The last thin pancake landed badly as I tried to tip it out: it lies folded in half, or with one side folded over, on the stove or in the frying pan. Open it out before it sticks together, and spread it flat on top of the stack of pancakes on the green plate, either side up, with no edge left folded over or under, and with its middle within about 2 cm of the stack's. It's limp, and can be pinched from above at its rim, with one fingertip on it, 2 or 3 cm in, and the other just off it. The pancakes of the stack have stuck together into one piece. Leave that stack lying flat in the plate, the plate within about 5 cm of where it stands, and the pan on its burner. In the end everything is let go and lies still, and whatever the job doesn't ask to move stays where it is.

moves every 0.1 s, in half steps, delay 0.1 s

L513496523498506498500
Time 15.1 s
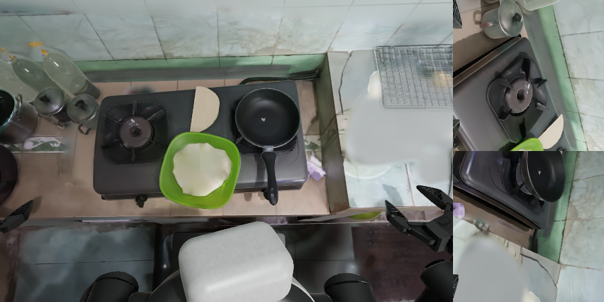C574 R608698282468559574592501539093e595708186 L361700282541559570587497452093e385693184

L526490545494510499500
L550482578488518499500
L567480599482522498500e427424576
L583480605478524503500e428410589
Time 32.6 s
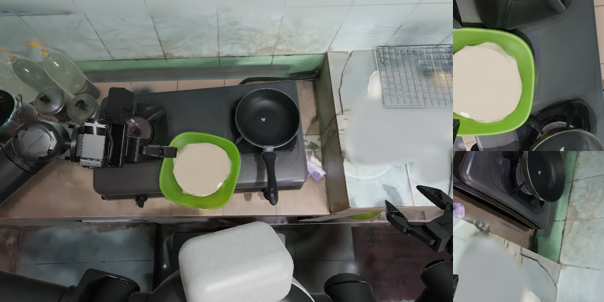C574 R608698282468559574592501539093e595708186 L452702310535591524593470478092e372636242

hold
hold
hold
hold
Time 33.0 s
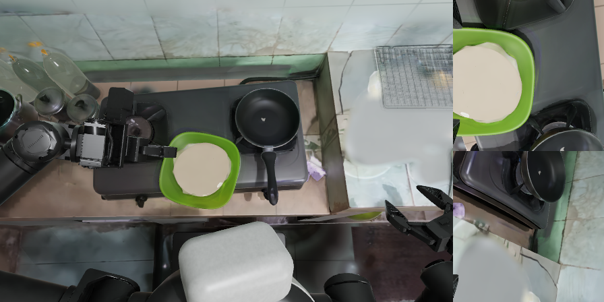C574 R608698282468559574592501539093e595708186 L452702310535591524593470478092e372636242

done
